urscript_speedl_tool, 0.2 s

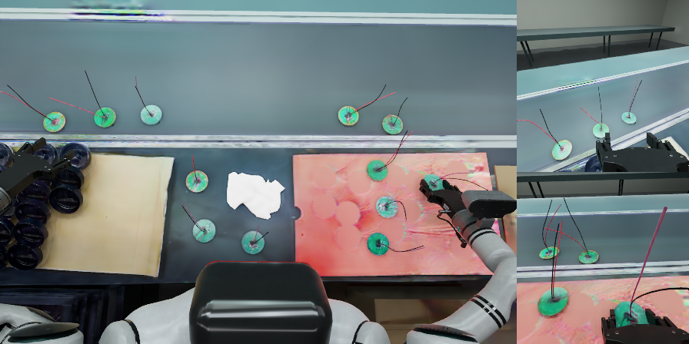R 501 829 145, 1 72 69, 100 0 -1, 55. L -419 670 188, 32 57 76, 92 -1 -38, 64. Camera 863, 3 98 21, 100 -3 0

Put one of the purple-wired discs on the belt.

speedl(in_tool([0.161, 0.018, -0.025, -0.16, 0.00, 0.17]), a=5) # right
rq_move(129) # right
speedl(in_tool([0.000, 0.000, 0.000, 0.00, 0.00, 0.00]), a=5) # left
rq_move(0) # left
